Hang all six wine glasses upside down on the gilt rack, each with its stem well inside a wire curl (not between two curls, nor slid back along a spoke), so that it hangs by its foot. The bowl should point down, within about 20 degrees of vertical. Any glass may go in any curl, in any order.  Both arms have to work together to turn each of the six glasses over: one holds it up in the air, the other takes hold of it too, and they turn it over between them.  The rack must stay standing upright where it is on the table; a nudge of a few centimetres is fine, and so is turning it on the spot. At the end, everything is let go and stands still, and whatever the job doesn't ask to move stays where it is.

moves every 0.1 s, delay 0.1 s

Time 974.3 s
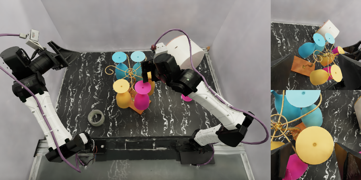C559 R516653372465548580593506537088 L432622370552511585573443463088

R553493495492512499500
R554510499490513498500
R536512498491508498500
R529520501490507498460
R526528503488507497460
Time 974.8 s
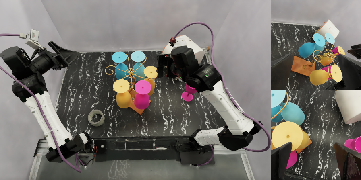C559 R535649372477554581597508522083 L432622370552511585573443463088

R530534507487510497469
R524526505489508498500
R521526504490507498500
R520529505490507498500
R524538508488509497500
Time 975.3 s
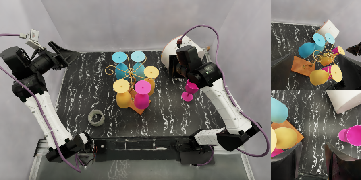C559 R545659374488564576599507511047 L432622370552511585573443463088

R520530507490508497500
R519529506491507498500
R520531507492507498500
R525539508490508498500
R520528508493506499500
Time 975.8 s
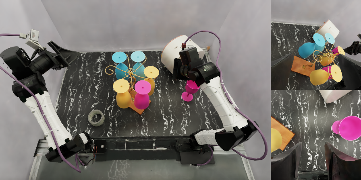C559 R555671376498574568600504499047 L432622370552511585573443463088

R518524510495505499500
R518524511496504499500
R521530511495505499500
R520527510495504498500
R515522510497502498500
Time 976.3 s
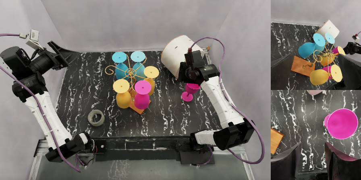C559 R565682377506580560599502488047 L432622370552511585573443463088

R510517510498501498500
R509517508
R508514508498501498500
R507512507
R506510507498500499500
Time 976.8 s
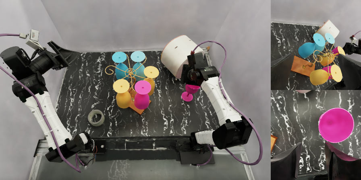C559 R570689377509581558599501484047 L432622370552511585573443463088

R505511507
R506511506498500498500
R505512506
R503509505
R502507506
